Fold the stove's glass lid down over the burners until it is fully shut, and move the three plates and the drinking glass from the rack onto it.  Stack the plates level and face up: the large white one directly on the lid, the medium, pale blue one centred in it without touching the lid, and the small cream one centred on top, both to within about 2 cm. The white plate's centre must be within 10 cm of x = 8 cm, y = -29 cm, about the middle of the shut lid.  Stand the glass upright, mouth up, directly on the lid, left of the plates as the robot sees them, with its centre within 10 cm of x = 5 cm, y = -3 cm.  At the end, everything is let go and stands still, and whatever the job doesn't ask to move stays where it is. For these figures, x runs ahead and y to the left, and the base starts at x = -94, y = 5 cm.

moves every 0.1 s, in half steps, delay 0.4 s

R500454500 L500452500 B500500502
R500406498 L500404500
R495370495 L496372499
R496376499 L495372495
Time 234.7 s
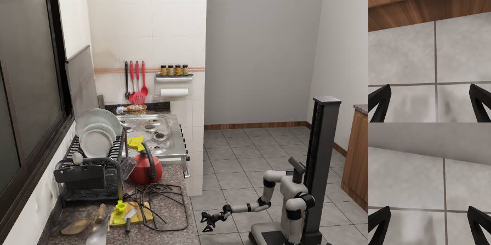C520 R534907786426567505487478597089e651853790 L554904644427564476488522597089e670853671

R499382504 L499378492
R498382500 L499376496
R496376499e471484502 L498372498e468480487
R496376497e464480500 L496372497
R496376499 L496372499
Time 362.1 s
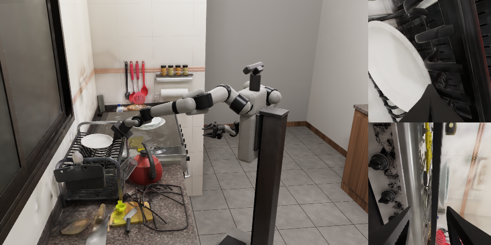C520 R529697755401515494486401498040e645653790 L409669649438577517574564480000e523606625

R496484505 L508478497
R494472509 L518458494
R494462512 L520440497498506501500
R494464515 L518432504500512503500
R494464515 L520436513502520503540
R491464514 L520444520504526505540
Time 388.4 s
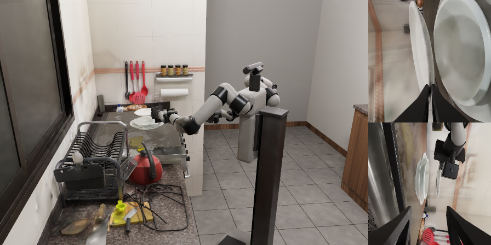C520 R524673762401514494486401497040e642632795 L446672769445530578517595475004e509647653

hold
hold
hold
hold
hold
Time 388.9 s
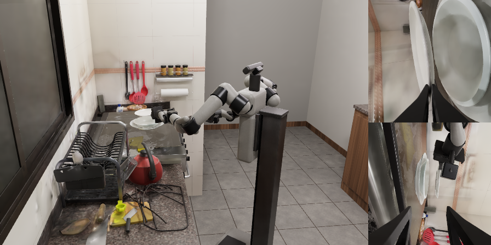C520 R524673762401514494486401497040e642632795 L446673770445531577517595475004e510647653

L497518500
L496534498
L499548498502500499497
L504544499
L508528504
L507520502
L501512502
L502512503
L505516504
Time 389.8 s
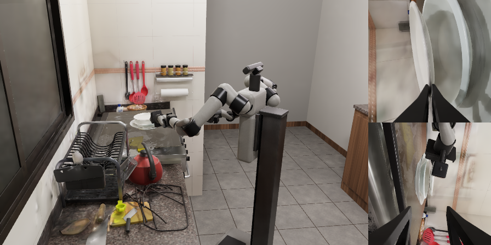C520 R524673762401514494486401497040e642632795 L445681769444532576518595474004e510650655

L504510502
L505502504
L505500504
L505494504502502499514
L504492505498502497509
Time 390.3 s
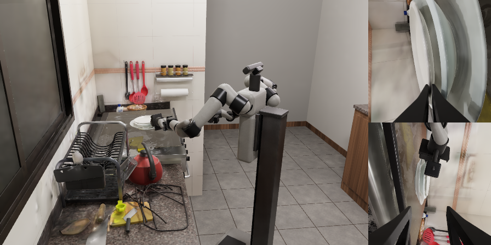C520 R524673762401514494486401497040e642632795 L445685769444532576518595474004e511652656

L501492504486502488513
L500494503477502482506
L500490503472500479508
L500494500469500478505
L499500498468500477500
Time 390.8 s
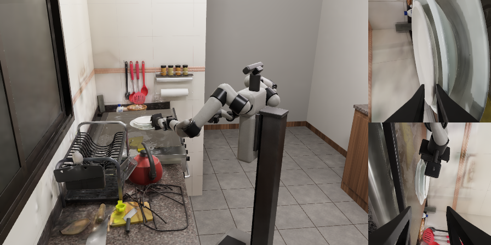C520 R524673762401514494486401497040e642632795 L445685769444533576519594472013e510651656

L497502500468500477500
L500506500468500474500
L508502507468502474500
L509498508481502484500
L508500507495502494500e500504510
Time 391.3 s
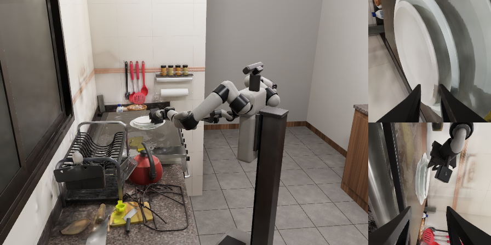C520 R524673762401514494486401497040e642632795 L444683770453561564535579450021e507642660

L509514498e502512499
L511522494498502494500
L508510497
L506508498
L503506498
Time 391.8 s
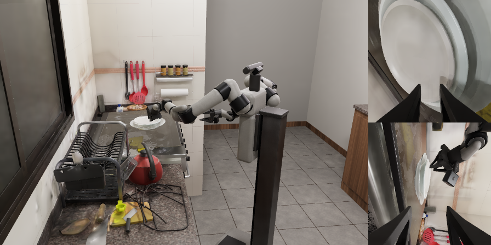C520 R524673762401514494486401497040e642632795 L443682770460576552545565439021e506636666

L503504498
hold
hold
L510480487
L518460474
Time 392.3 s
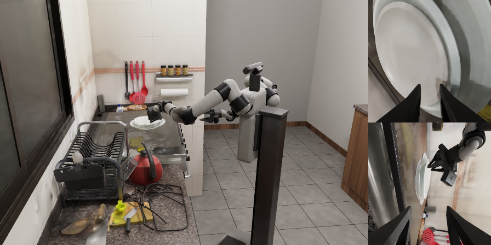C520 R524673762401514494486401497040e642632795 L444684770462576552545564438021e506637665

L512436459503490498540
L502424449505482496540
L500418440509478496540
L499416431514474495536
L494428415515468494525
L494440408517466493511
L495460409514468492500
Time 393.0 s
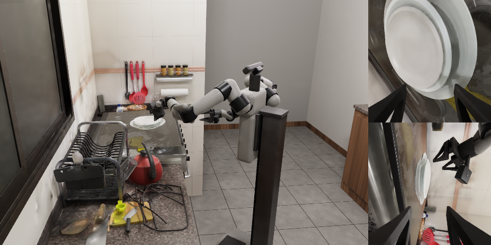C520 R524673762401514494486401497040e642632795 L450673764462576552550564442060e506631656

L496478414511470492500
L497482425511474494500
L497480425511474494500
L496478421512472493500
L495480422511472494500
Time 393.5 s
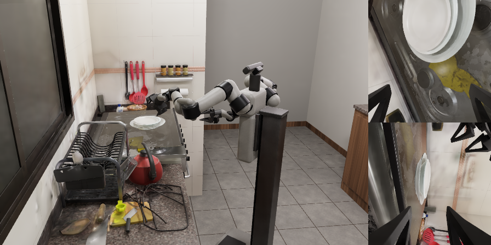C520 R524673762401514494486401497040e642632795 L451657745456573552566566465089e510621640

L495480419511472494500
L498480420511472494500
L496474424509474496500
L497472425512474496500
L499470424512472496500
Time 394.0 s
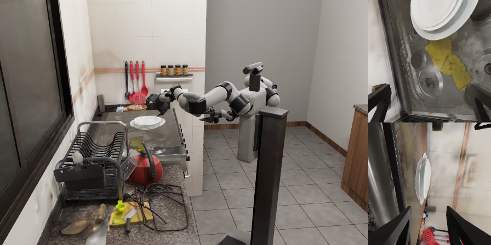C520 R524673762401514494486401497040e642632795 L452652729451570551577563487089e518611629

L497474428509474496500
L496472431512474496500
L497476425515472497500
L493480433510474497500
L492478432510474497500
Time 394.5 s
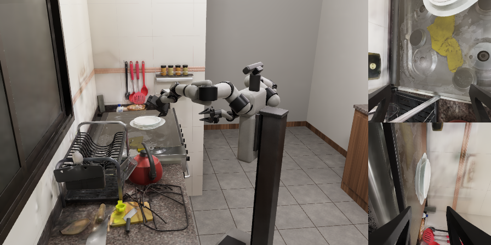C520 R524673762401514494486401497040e642632795 L453649711445570547582557511089e530595623

L493482426515470494500
L490486433510474497500e538490487
L487480435512472499500e535496487
L492478436515470497500
L492482446510476497500
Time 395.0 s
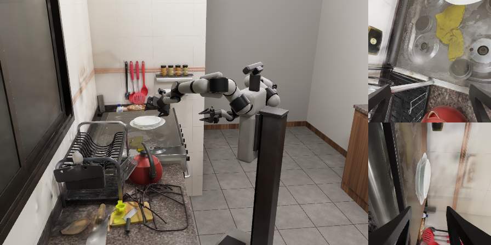C520 R524673762401514494486401497040e642632795 L455646697442569544581548533089e541586620

L490486433510474497500
L493490426515470494500
L491488434511474494500
L491484434509474496500
L497488428512470493500
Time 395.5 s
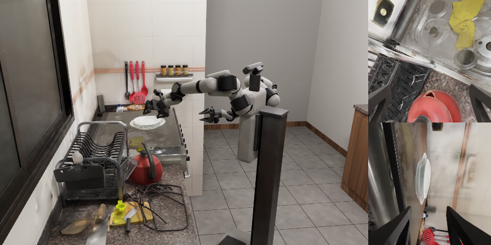C520 R524673762401514494486401497040e642632795 L454645683437568538575539554089e550583618

L495492432509474496500
L492488432510472497500
L497488428515470494500
L496490434511474494500
L495488432509474496500
